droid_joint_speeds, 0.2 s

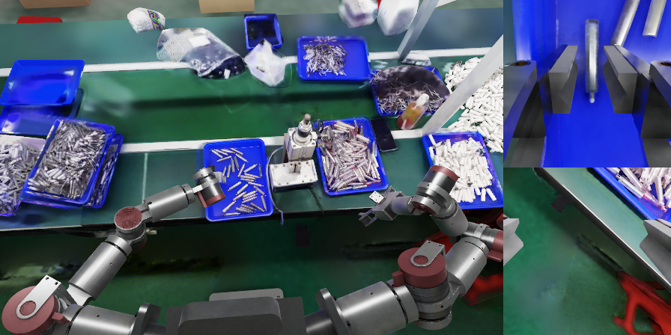R joints 136 -27 -87 -122 84 129 12, 319 -462 203, 31 2 -95, 62 -76 18, 82. L joints 16 104 2 -32 -66 64 -69, 524 77 28, 31 -4 -95, 1 -100 4, 20. Camera -16 -35 1322, 42 -3 -91, -8 -100 -1

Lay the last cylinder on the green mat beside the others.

[0.00, 0.00, 0.00, 0.00, 0.00, 0.00, 0.00, 0.01, 0.00, 0.00, 0.00, 0.00, 0.01, 0.01, -0.01, 0.78]
